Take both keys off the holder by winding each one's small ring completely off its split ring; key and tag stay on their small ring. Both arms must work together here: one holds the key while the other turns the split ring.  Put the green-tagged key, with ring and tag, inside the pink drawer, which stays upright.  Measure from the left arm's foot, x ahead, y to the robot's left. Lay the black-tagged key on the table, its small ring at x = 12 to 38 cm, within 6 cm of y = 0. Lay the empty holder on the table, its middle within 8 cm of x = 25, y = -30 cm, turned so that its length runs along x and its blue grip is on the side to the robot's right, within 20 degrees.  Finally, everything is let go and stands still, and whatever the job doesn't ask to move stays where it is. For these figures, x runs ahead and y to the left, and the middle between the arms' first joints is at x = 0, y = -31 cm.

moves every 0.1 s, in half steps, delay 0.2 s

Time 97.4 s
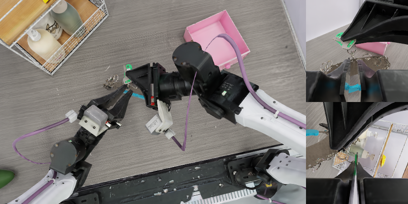C580 R483638290409542498458409502004 L484643285560484578579499439012

hold
hold
hold
hold
hold
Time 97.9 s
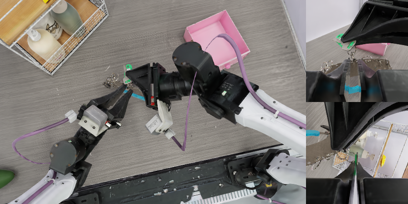C580 R483638290409542498458409502004 L484643285560483578579499439012

hold
hold
hold
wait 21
L500502500500500500489
L500502500500500500489
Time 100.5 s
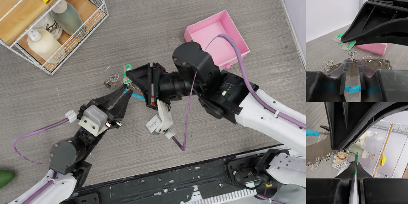C580 R483638290409542498458409502004 L484643285560483578579499439012

L500502500500500500495
hold
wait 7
R502500500 L500500500490500508498
R502502502 L500500500478500516498
L498500498468500526498
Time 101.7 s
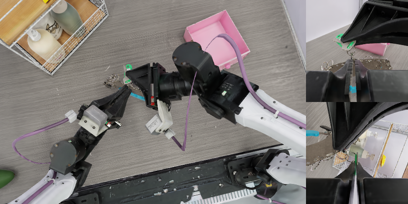C580 R483638290409542498458409502004 L484643285560483578579499439003

R502504500 L498500498463500531498
R502506500 L498510498458500534498
R502508498 L498526498453500537498
R505512497 L497530493453502539498
R505512497 L496528489455502540498
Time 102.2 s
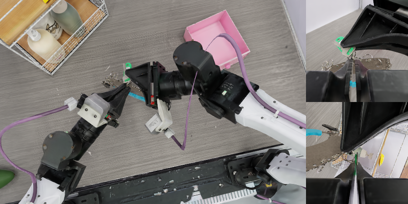C580 R483637291409541499459409501004 L484639285561499579579498439003

R504510499 L495522485457502540498
R503510496 L495514483459502538498
R503508496 L495510483459502538498
R503508496 L495516485459502538498
R503508496 L494524482457502540498
